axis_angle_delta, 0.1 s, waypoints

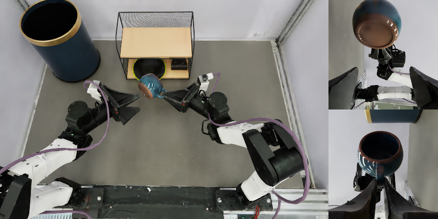R 340 -27 195, 58 81 -1, -4 2 -100, 12. L 298 83 215, 66 -75 -10, 6 -7 100, 87. Camera -33 -31 906, 40 2 -91, 1 -100 -1

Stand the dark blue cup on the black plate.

right position: 2.1 -0.4 -2.2; rotation: -0.68 -0.64 -0.35 27.6; gripper: 0.0
left position: -5.2 5.8 -1.0; rotation: 0.17 0.96 0.21 4.7; gripper: 8.8
